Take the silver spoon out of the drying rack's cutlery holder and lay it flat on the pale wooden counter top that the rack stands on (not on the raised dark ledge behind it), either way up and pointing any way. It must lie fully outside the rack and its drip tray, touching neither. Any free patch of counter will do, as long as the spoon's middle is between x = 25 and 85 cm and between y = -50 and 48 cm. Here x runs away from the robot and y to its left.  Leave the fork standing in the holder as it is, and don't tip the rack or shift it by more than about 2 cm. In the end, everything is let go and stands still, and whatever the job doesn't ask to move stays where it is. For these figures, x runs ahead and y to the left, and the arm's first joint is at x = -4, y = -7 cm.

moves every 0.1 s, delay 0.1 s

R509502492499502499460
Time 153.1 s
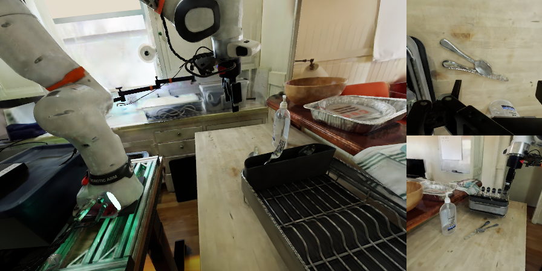C526 R521543391506598519488482598084e408437353

R518503485499504498460
R535506471498507496460
R548509459497510495463
R558511451495512494473
R563513448495512494482
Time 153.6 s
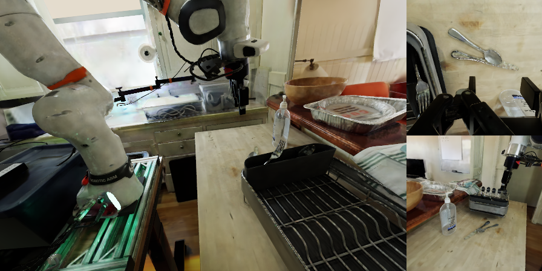C526 R529544383512598517494483598050e412437353

R564514449495513494491
R565514450495513495500
R565516452495513495500
R565518453495512495500
R559522460496510496500
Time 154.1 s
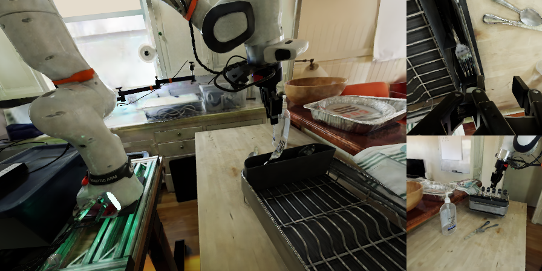C526 R551549365522597510508488599036e428438355

R553525465497508497500
R542526475497506498500
R533525483498504499500
R522516490
R514508494
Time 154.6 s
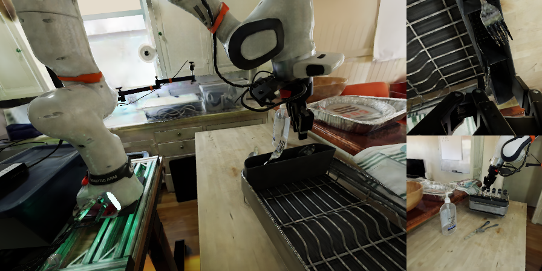C526 R566558355526596505515491598036e444442355

R509501496
R505498496
R504497496
R502499496
R501500497
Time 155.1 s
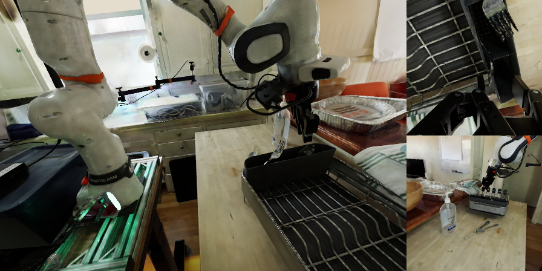C526 R569559354527596505516491598036e447443355

hold
hold
hold
hold
hold
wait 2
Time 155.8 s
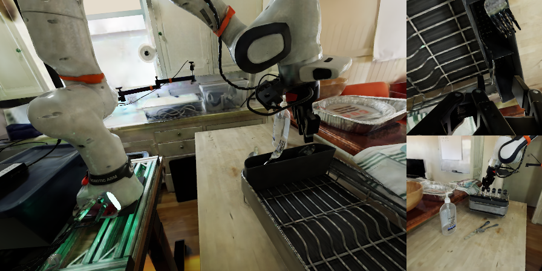C526 R569559354526596505516491598036e447443355

R503510501
R506521502
R509530503
R512536504
R512533505
R511527506
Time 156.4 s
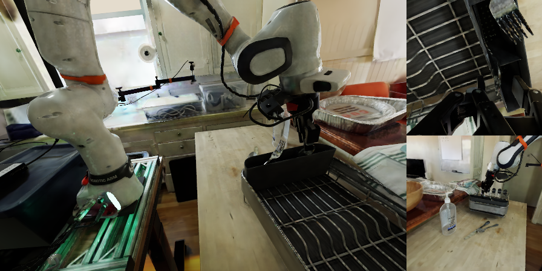C526 R570567353526597503516492598036e452445356

R508516506
R506507506
R504500505
R503498505
R502498505502500499464
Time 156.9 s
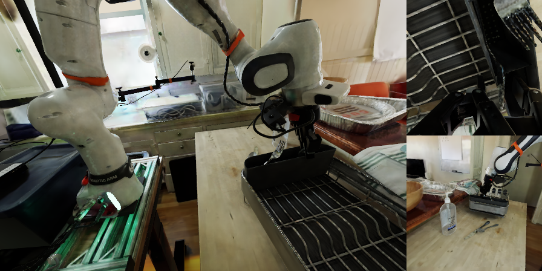C526 R572573353525597503516493598036e457448356

R501499505502499499464
R500499505502499499466
R500499503501499499475
R499500500500499499485
R499500499500499500492
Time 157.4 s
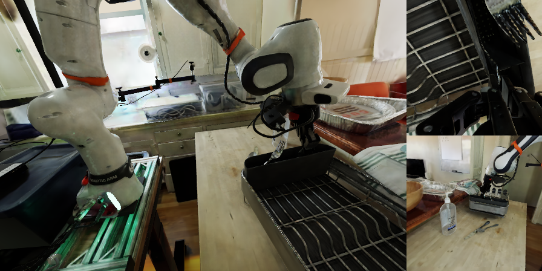C526 R573572355526596504517491598008e457448356

R498500499500499500492
R498501499500499500492
R498501500
R498501500
hold
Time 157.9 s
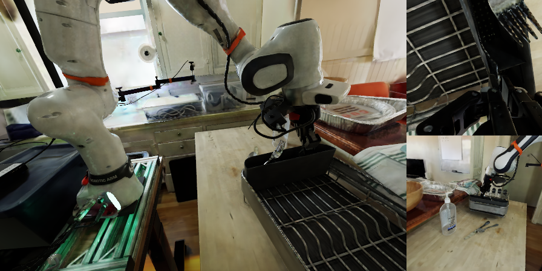C526 R573572355527596505516491598008e457448356

hold
R502490501
R506480502
R513464504
R518450506
R520441506
R521437506
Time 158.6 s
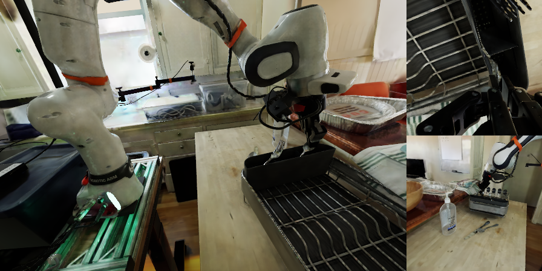C526 R577565356528596506515490598008e456447356

R518437505499501506492
R516439504499502509492
R514442503500502513492
R512445500500502516492
R511455497499502516492
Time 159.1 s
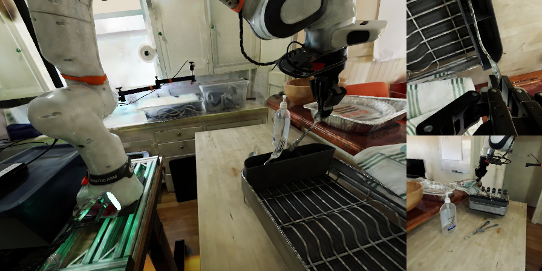C526 R582542359521597509513488598008e453446356

R512466495499502515492
R512483493498503511492
R511495493498503507492
R508501494497503505492
R505501495497503504492
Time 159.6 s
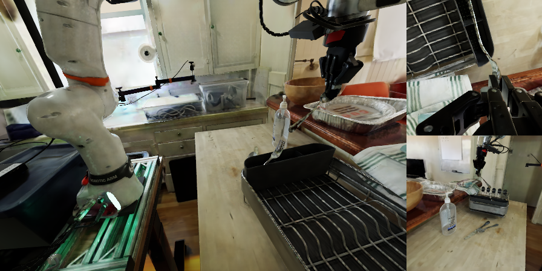C526 R584531359509599510513489599008e458449356

R503499496498503503492
R502497495498503502492
R502497495498503502492
R501499496498502501492
hold
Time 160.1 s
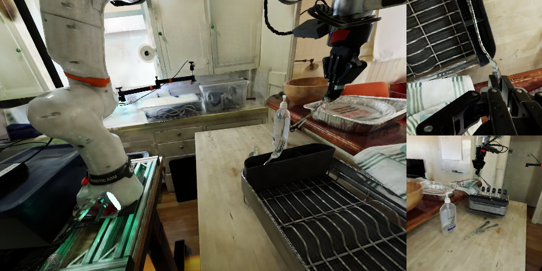C526 R584531358506599510515489598008e461450356

hold
hold
hold
hold
hold
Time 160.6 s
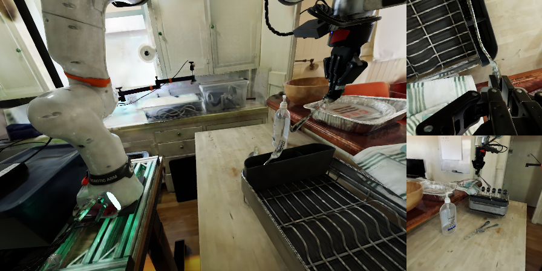C526 R585531358506599508516491598008e461451356

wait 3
R491502509498503503492
R483504518497505506492
R469508534495510510492
R458511546493513514492
R450517553492515516492
R445522555491516516492
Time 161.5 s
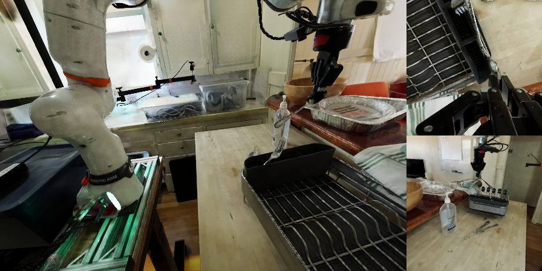C526 R577534368495600503526499597008e461451360

R445529552492516516492
R445534550492515515492
R449542546493514514492
R452548544493513513492
R455553542494512512492
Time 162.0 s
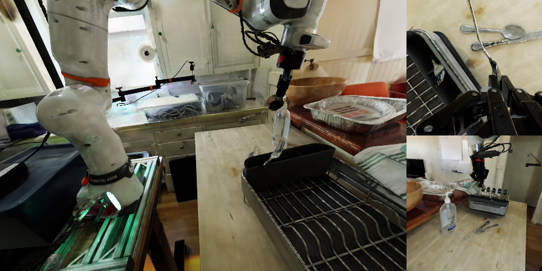C526 R558545389476597495542515589008e461451367

R456556541495511511492
R457557542496511511492
R458558544497511510492
R460558546497512510492
R461558547497512510492
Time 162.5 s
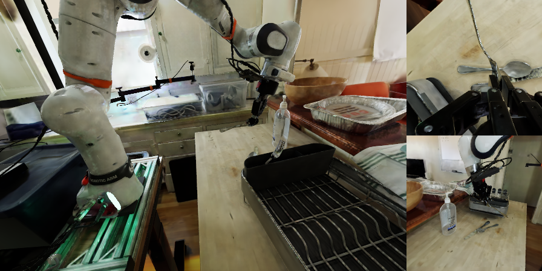C526 R542566404461591490550531581008e465456374

R462559547498512509492
R463559547498511509492
R466558542499510508492
R470556538499509507492
R479552530501507504492
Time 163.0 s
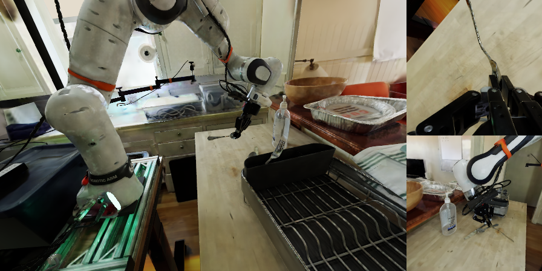C526 R527587419449585489554542573008e471464382

R485548524502505502492
R491538518503504501492
R494530515503504501492
R497523512503504500492
R499518511503503500492
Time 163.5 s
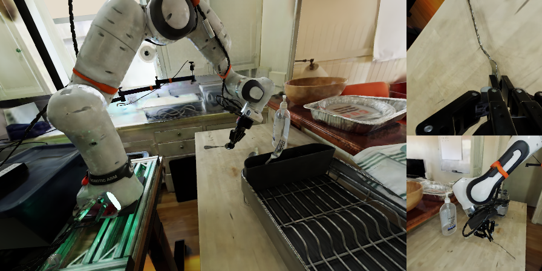C526 R522604424446584489555545570008e475472386

R500512511503503500492
R500507511503503500492
R500503511503503500492
R500502511503503500492
R499501510503503501522
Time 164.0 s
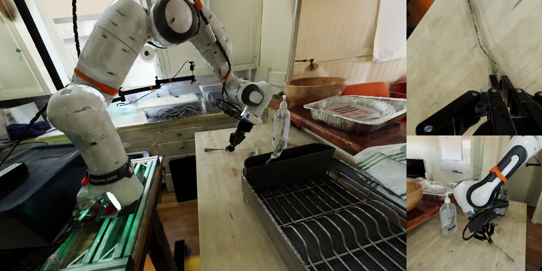C526 R522607424447584489556544570008e476474387

R499501510503503501522
R499502508502502501522
R500502505502501500513
R500502502501501500505
hold
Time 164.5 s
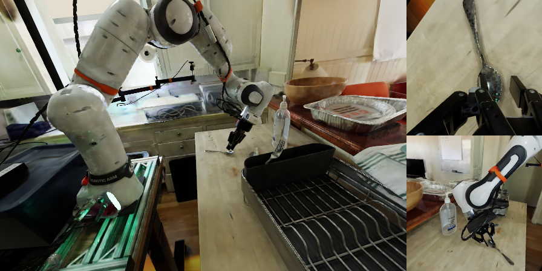C526 R522607427446584492557543570030e476474387

hold
hold
hold
hold
hold
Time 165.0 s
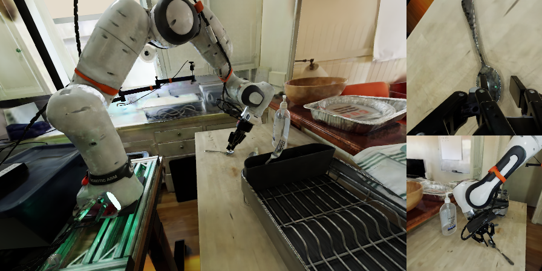C526 R522608427446584493557543570030e477474387

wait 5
R505491500
R510483501
R515473501
R517465500
R515455499499499501540
R512448497499499501540
R508444496498499501540
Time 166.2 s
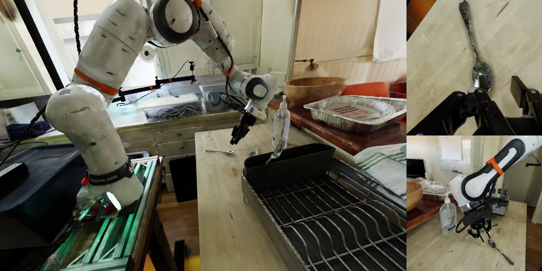C526 R527599429447585494558541570037e476473386

R505443495498499501540
R503449494498499501535
R501456493498499501526
R500472492497499501517
R498484492497499501509
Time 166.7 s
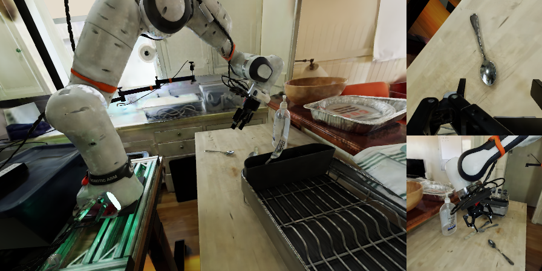C526 R530582430447585495558541571079e473468384

R498492492497499501500
R498496492497499501500
R498496492497499501500
R498496492497499501500
R499496493
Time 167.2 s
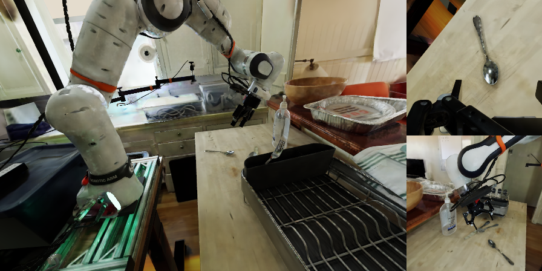C526 R530580429446584494558542570084e472467383

R500496496
R500497498
R500498500
hold
hold
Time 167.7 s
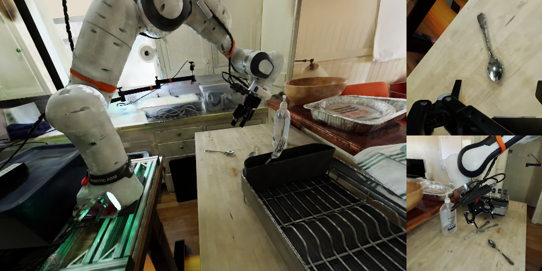C526 R530579428446584492557543570084e472467383

hold
hold
hold
hold
hold
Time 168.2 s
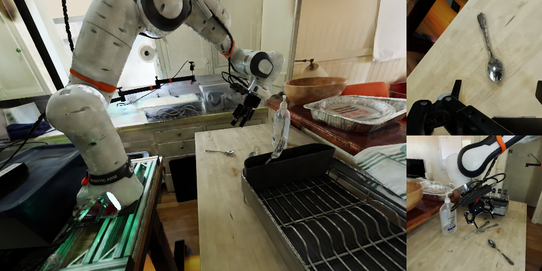C526 R530579428446584492557543570084e472467384

hold
hold
hold
hold
hold
